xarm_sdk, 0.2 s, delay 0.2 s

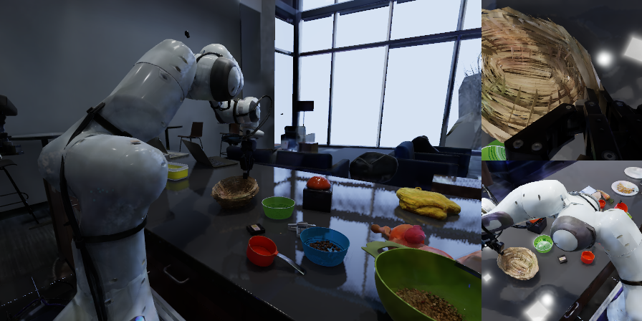R 640 217 85, -25 -8 -97, 92 28 -26, 9. Camera -133 -422 370, 74 64 -21, 65 -76 -2
arm.set_servo_cartesian([640.0, 216.6, 85.4, -165.1, 0.1, 107.2])
arm.set_gripper_position(87)

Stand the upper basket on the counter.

arm.set_servo_cartesian([637.7, 217.0, 138.8, -162.1, -0.2, 107.5])
arm.set_gripper_position(2)
